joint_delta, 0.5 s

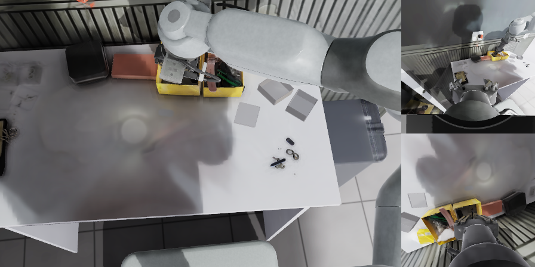R joints 38 75 -87 73 -3 10 -57, 624 23 43, 30 10 -95, 27 95 18, 7. L joints 133 -48 -112 -122 -52 35 49, 297 449 200, 75 -32 -58, -38 -93 2, 89. Camera 112 4 915, 36 -3 -93, -9 -100 0

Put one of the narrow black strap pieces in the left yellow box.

R475500520491472500493493
